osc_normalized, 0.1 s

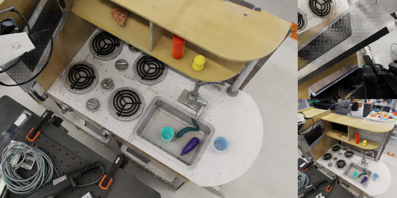R 411 266 392, 11 27 -96, -93 38 0, 1. Camera 287 -270 1078, 29 19 -94, 56 -83 0

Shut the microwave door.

[0.019, -0.088, -0.001, 0.005, -0.004, -0.033, 0.98]
